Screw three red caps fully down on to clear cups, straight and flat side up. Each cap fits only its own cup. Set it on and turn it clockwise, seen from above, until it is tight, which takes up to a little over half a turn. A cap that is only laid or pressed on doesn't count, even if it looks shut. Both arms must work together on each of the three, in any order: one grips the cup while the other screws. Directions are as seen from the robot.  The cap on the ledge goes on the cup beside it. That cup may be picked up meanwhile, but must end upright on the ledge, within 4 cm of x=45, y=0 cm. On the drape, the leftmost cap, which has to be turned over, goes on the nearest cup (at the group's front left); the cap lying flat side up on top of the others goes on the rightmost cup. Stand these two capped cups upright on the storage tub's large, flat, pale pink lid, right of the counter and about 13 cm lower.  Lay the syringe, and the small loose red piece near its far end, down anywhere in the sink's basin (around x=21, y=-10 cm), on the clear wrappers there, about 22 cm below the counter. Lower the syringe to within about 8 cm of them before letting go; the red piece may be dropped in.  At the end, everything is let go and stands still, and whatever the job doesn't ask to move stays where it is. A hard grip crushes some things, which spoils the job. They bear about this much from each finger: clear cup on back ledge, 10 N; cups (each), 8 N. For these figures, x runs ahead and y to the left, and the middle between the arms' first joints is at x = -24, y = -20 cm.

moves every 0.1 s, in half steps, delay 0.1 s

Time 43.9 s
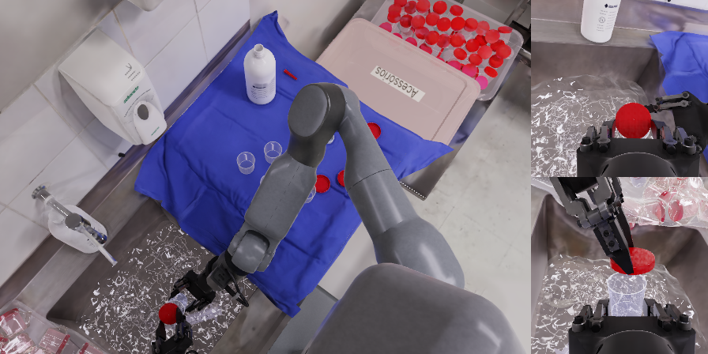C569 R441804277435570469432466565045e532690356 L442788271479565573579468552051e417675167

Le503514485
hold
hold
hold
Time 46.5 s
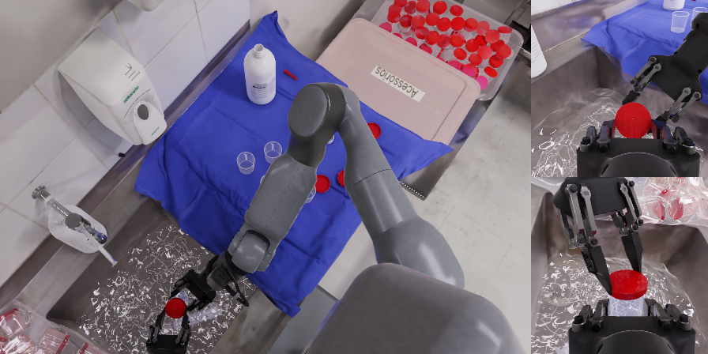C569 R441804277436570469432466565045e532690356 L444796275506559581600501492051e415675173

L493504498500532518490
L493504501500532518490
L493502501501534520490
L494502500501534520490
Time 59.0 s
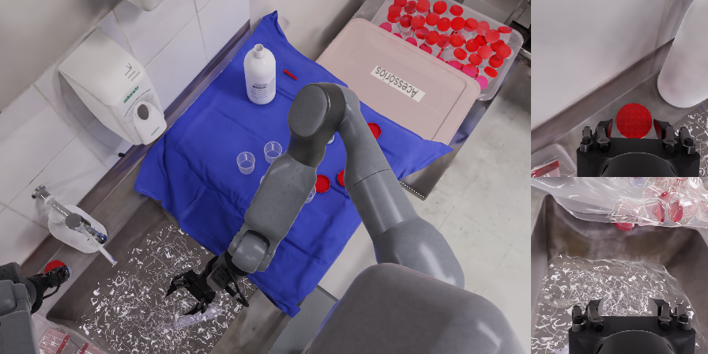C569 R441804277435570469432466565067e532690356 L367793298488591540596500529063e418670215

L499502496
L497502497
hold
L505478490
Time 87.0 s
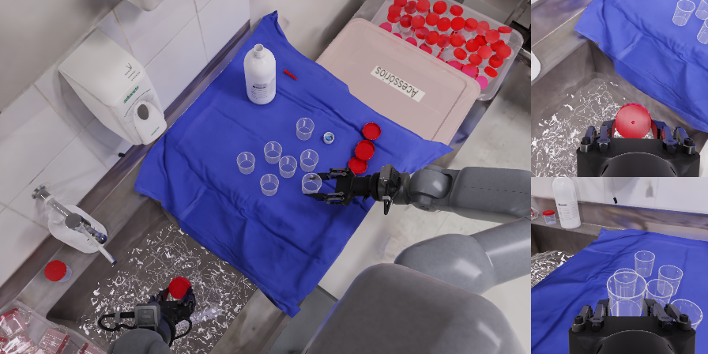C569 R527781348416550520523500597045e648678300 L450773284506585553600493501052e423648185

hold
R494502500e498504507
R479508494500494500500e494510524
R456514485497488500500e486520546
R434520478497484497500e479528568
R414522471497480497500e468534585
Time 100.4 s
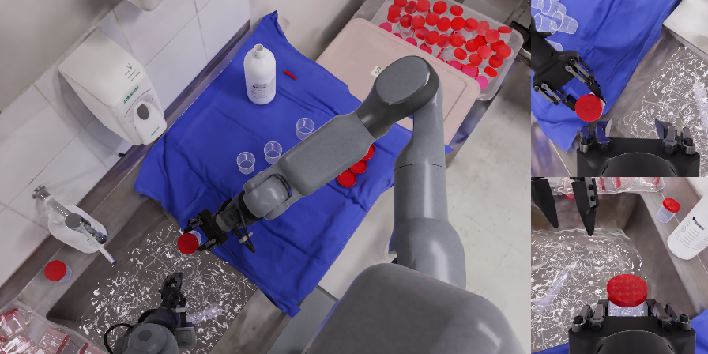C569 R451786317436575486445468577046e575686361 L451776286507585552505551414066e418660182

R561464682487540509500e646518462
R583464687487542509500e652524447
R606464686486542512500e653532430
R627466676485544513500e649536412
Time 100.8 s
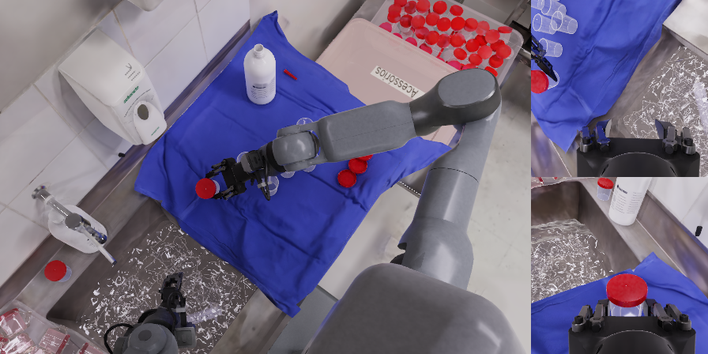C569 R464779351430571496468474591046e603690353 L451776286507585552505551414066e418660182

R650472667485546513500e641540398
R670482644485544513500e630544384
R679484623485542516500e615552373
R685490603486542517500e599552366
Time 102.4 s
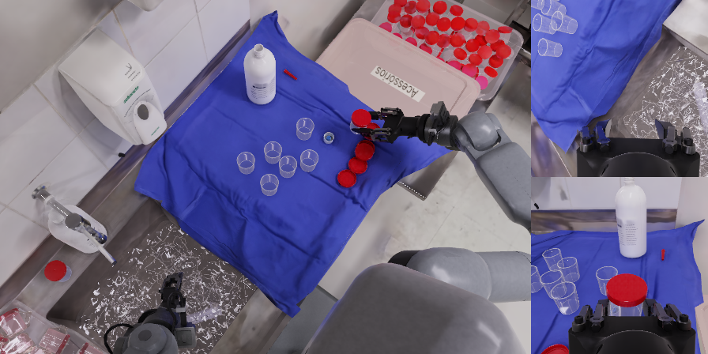C569 R562778393422551535544505590046e649716280 L451776286507585552505551414066e418660182

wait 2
R509504511501504502500e497506500
R534518542504512502500e494520505
R566536583506524500500e486540512
R596556613506534500500e478556521
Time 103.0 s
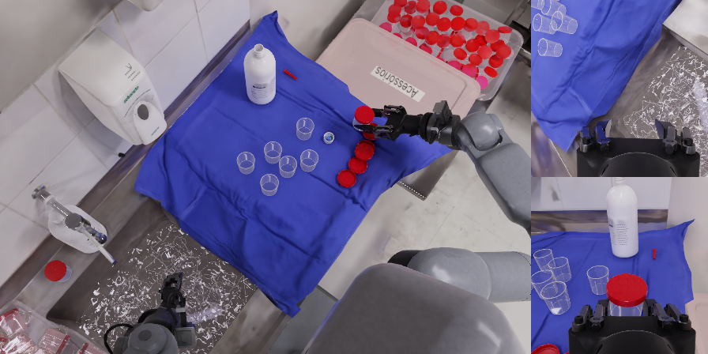C569 R567780398424551541549504587046e648719281 L451776286507585552505551414066e418660182

R617570628507542502500e469566529
R636588629507546502500e463572534
R641602616506546500500e457572539
R637612599502546499500e453570543
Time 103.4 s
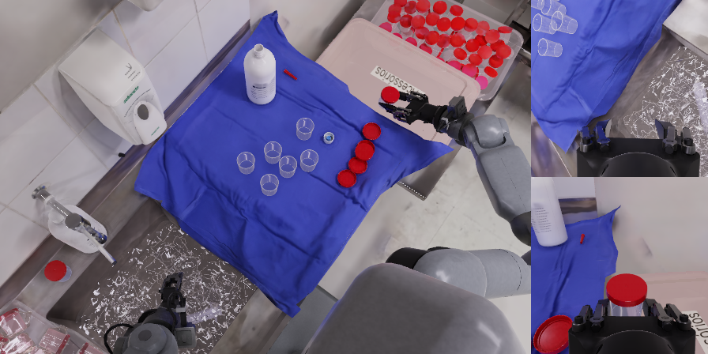C569 R593796423440548564573500569046e642732286 L451776286507585552505551414066e418660182

R624614578499542498500e451562544
R605606558499538498500e453554543
R585592541497532497500e456542538
R558572524497522497500e466532531
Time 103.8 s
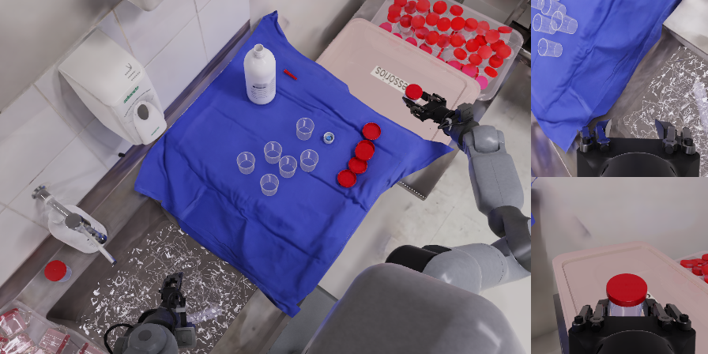C569 R618818437462550578589499545046e633743293 L451776286507585552505551414066e418660182

R533542517499512498500e477518522
R511516509e489506512
R501500507
R498496504
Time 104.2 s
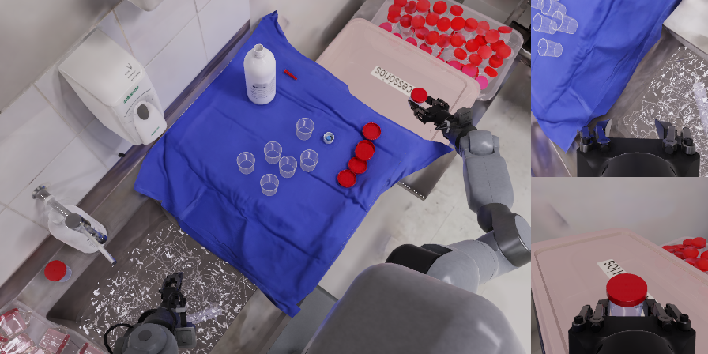C569 R624826439468552580593499537046e629747297 L451776286507585552505551414066e418660182

R500496503
hold
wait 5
R500512500
R502524499
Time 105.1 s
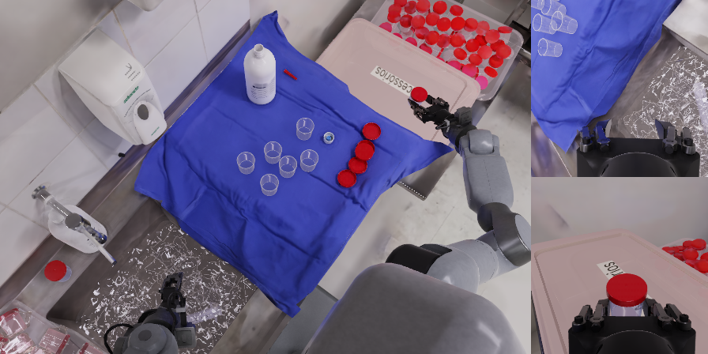C569 R624826440468551580593498538046e628747297 L451776286507585552505551414066e418660182

R500528497
R499522498
R497514500
R499508498498500501524
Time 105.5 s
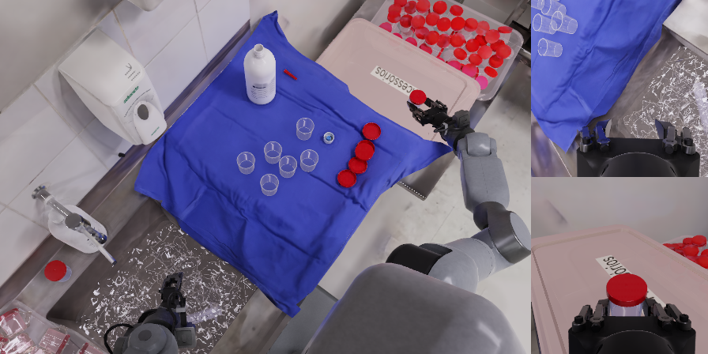C569 R624830439469551580593498537046e627748299 L451776286507585552505551414066e418660182

R499504498498500501524
R500502500500500500517
R500502500500500500505
hold
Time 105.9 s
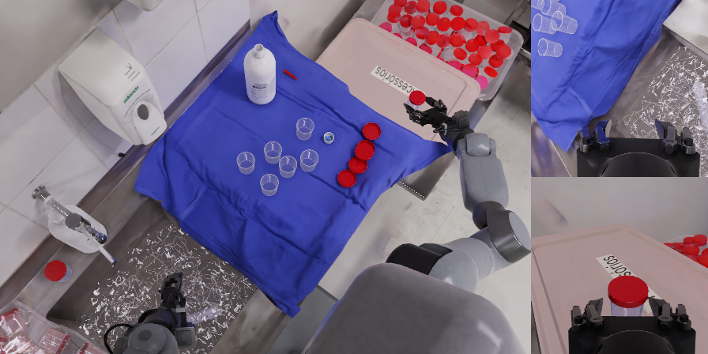C569 R624830440469551580593499537068e627748299 L451776286507585552505551414066e418660182

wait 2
R502490496
R503478492
R507472489
R508474488
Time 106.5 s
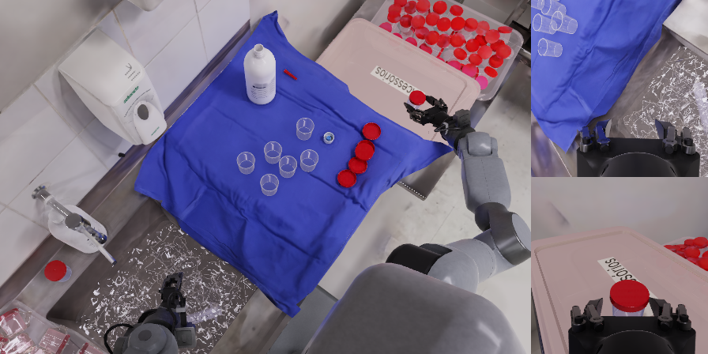C569 R624827439468551580592499538069e628748297 L451776286507585552505551414066e418660182

R507480489
R507480489
R507476489
R508472491
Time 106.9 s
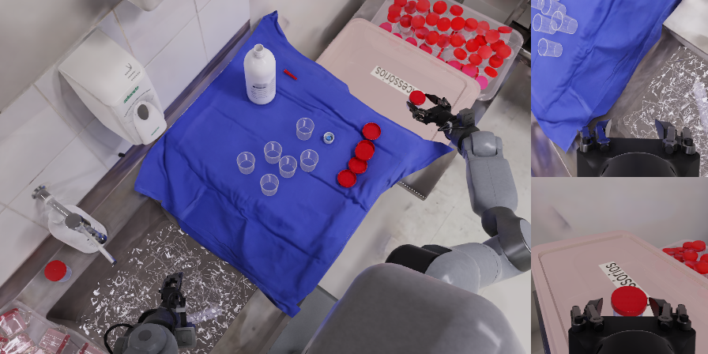C569 R624823437468551580592499538069e631746294 L451776286507585552505551414066e418660182

R508472491
R508480491
R505492493
R505498496
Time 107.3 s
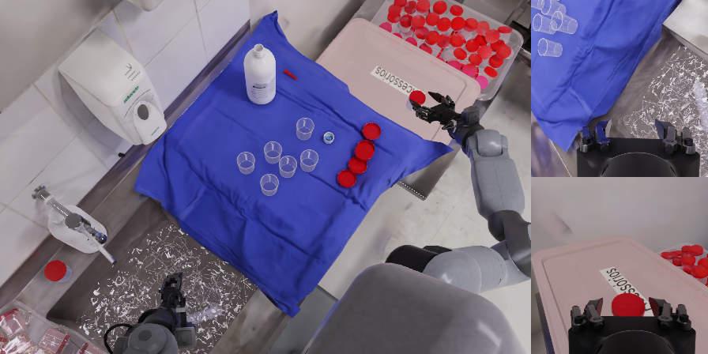C569 R625818436468551580592498538069e633744291 L451776286507585552505551414066e418660182

R503500497
R504500499
R504502499
R504502499
R504500499
hold
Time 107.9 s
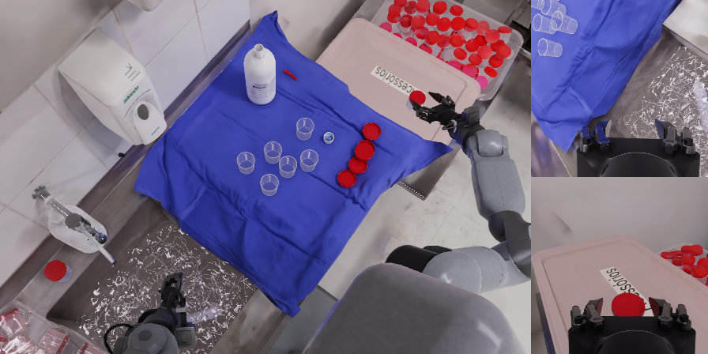C569 R625818436468551580593499538069e633744290 L451776286507585552505551414066e418660182

hold
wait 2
R491484505500494497500e505490506
R464438523501480492500e519466523
R417378542503460485500e535432547
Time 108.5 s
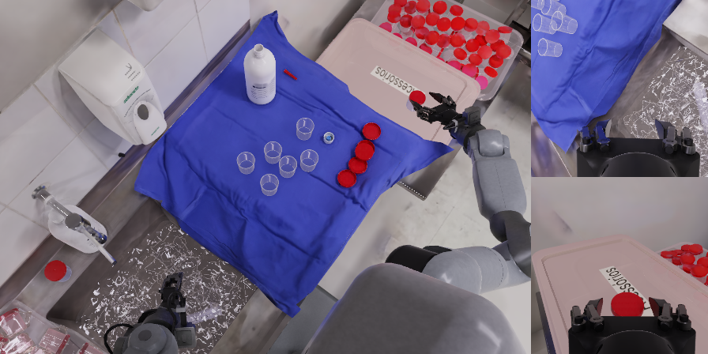C569 R625816436467552579592498540069e634741292 L451776286507585552505551414066e418660182

R360336546503440476500e540400571
R305336521498426467500e534378589
R260362481492414462500e517368604
R233404428485408460500e495370615
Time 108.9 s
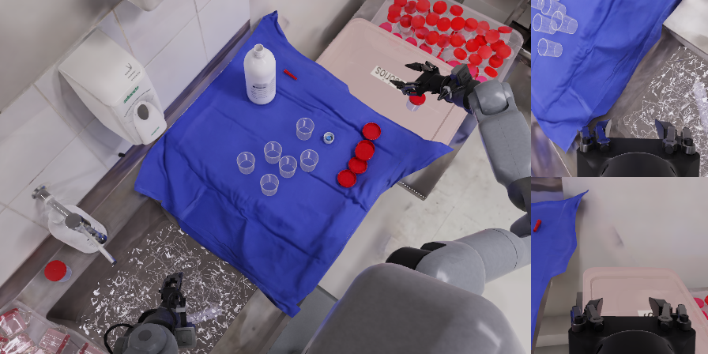C569 R595788439446561558565486574069e640723305 L451776286507585552505551414066e418660182

R240450380480410462500e471382614
R270492344476416463500e455402607
R320518333474428467500e447426592
R371526352478444474500e450450571
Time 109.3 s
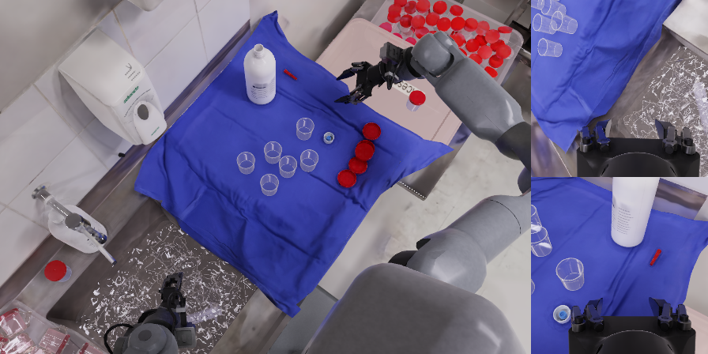C569 R547780414443581512509491599069e636702325 L451776286507585552505551414066e418660182

R428522404486466483500e465474545
R471510459495486491500e483490520
R495504491
R499500498
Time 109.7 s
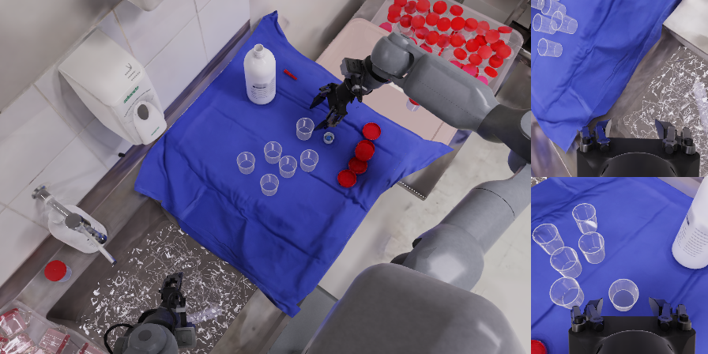C569 R534783398450587494488500599069e630697333 L451776286507585552505551414066e418660182

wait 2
R493512498500498500495
R486522496500498500495
R486528493500498500495
R488524495
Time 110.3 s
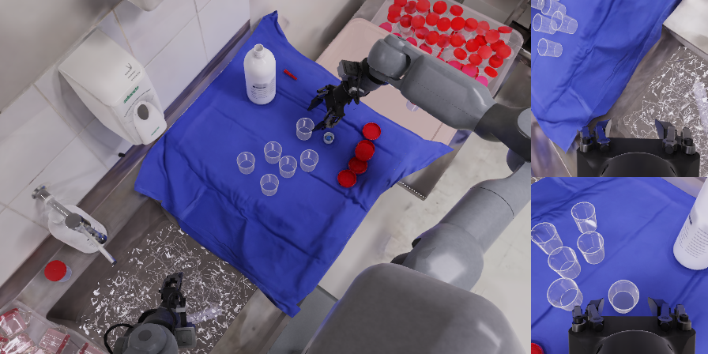C569 R533785398451587495488499599065e629696334 L451776286507585552505551414066e418660182

R488524495
R486526496
R486528496
R489524496
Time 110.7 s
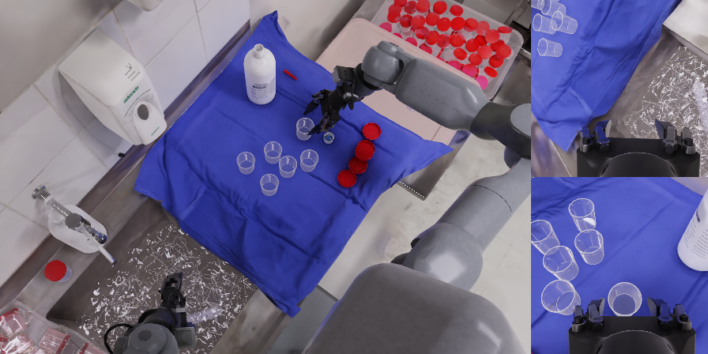C569 R530790397450587495488499599064e627695336 L451776286507585552505551414066e418660182

R493516495
R495510497
R496506498498500501495
R499502498498500501495
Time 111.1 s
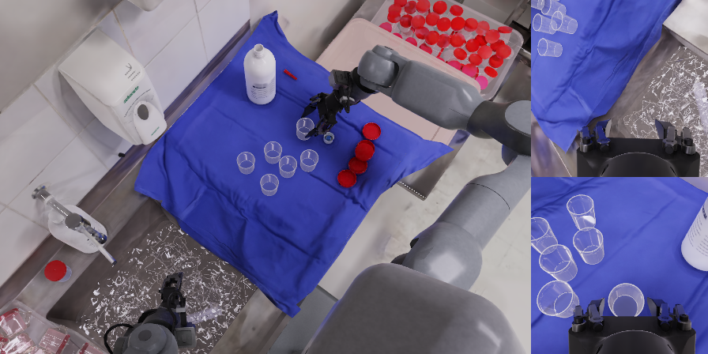C569 R529793396451587494488500599063e626695337 L451776286507585552505551414066e418660182

R501502502500500500495
R500502500500500500495
R500500500500500500495
R500500500500500500495
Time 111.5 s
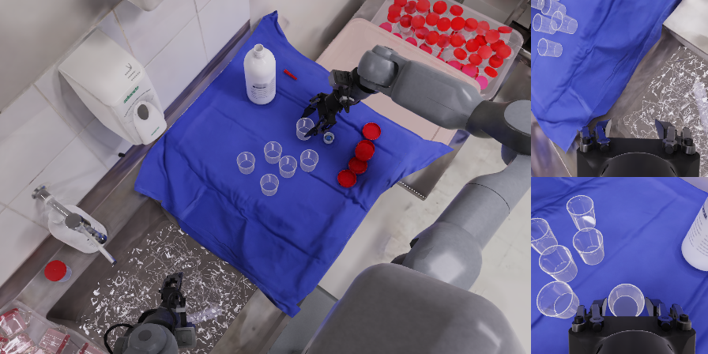C569 R529793396450587494488500599057e626695338 L451776286507585552505551414066e418660182

R500500500500500500495
R500500500500500500495
R500500500500500500495
R500500500500500500495
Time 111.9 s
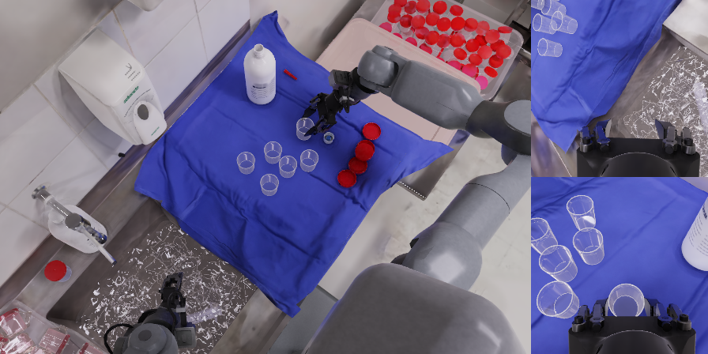C569 R529793396450587494488500599051e626695338 L451776286507585552505551414066e418660182

R500500500500500500495
R500500500500500500495
R500500500500500500495
hold
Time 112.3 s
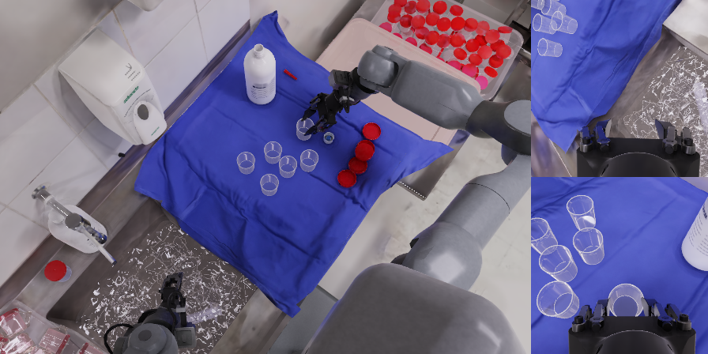C569 R529793396450587494488500599047e626695338 L451776286507585552505551414066e418660182

hold
R500488500500500500509
R500476500
R498468501
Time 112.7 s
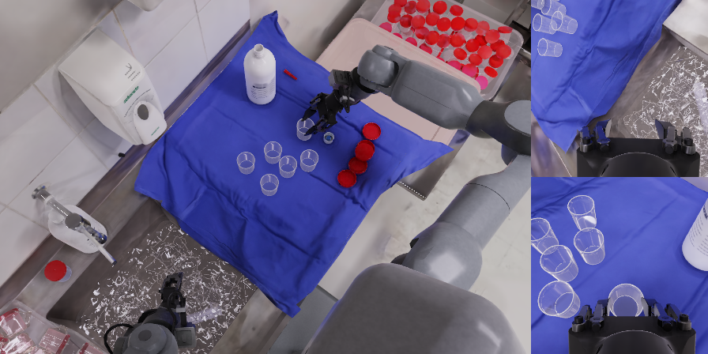C569 R529792396451587494488500599047e626695337 L451776286507585552505551414066e418660182

R498466501
R498466501
R498468501
R498470501
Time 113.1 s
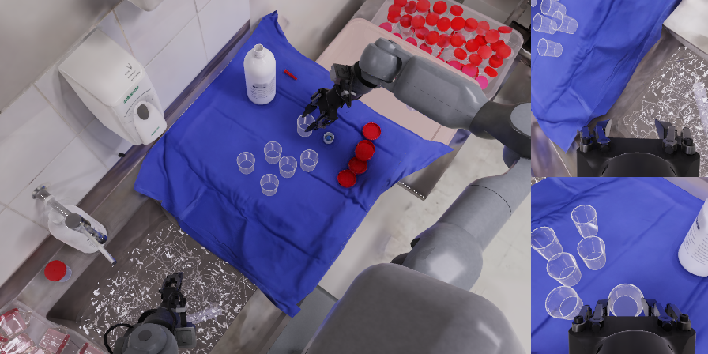C569 R529786396451587494488500599047e627696336 L451776286507585552505551414066e418660182

R501468502
R500466503
R498466501
R498468501
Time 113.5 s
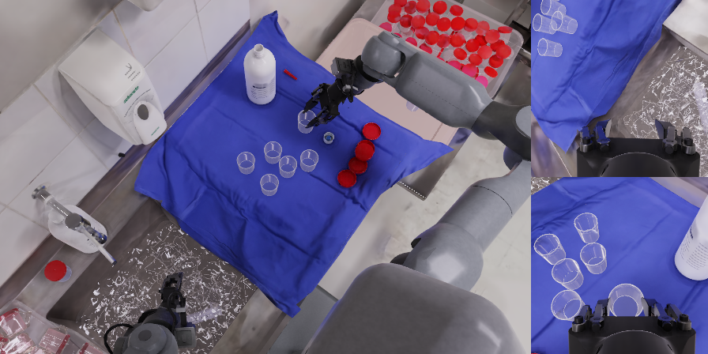C569 R529780396451587494488500599047e628696335 L451776286507585552505551414066e418660182

R500470500
R501480502
R498492501
R500498500
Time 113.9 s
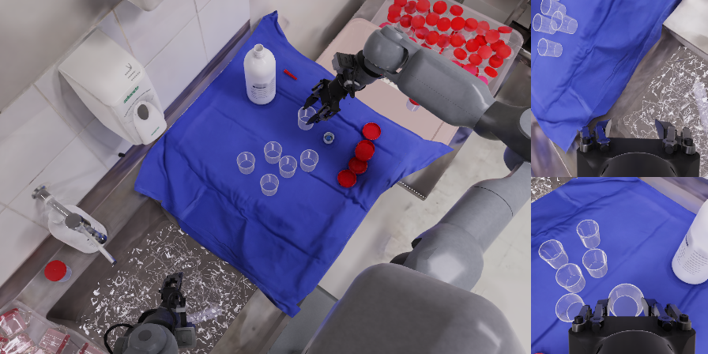C569 R528776396450587494488500599047e628696335 L451776286507585552505551414066e418660182

hold
R481496487503492500500e495496504
R429494448510468505500e483484517
R366494386516440513500e466476534
R329500315513424521500e452478546
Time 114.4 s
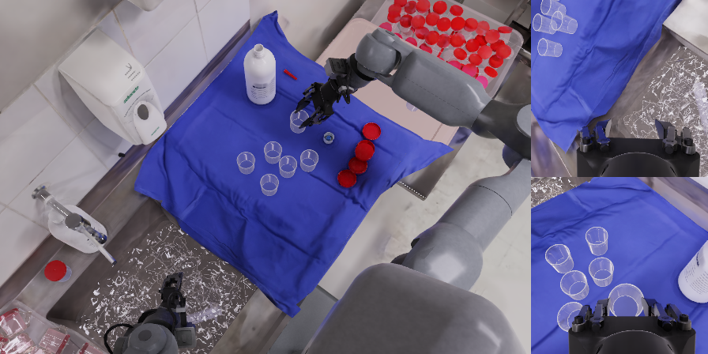C569 R519775390449585491473494596047e626695337 L451776286507585552505551414066e418660182

R334502268504422526500e447488545
R375502270497434524500e452498539
R425498335494456518500e467502526
R472498427495482507500e483502511
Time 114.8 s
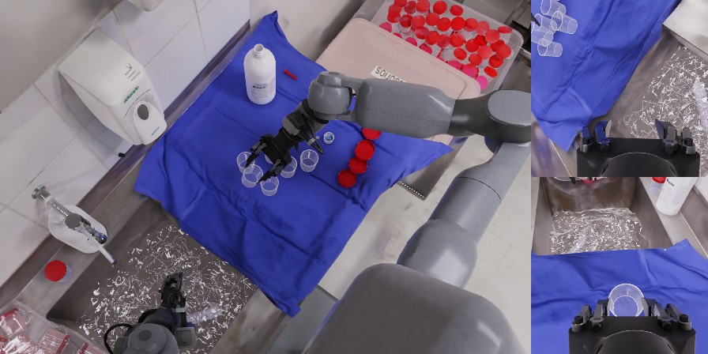C569 R490774349444576468434482573047e618693344 L451776286507585552505551414066e418660182

R494500484
hold
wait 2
R487506488500496503500e492502506
R454518458501488510500e468508522
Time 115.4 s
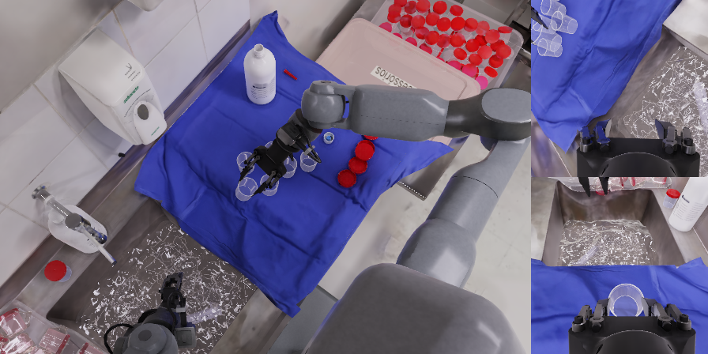C569 R487774344444575464431482570047e615693346 L451776286507585552505551414066e418660182

R416530414498478520500e440524538
R396536368494472526500e421546543
R395534340485472529500e418566536
R416522343478478527500e430570523
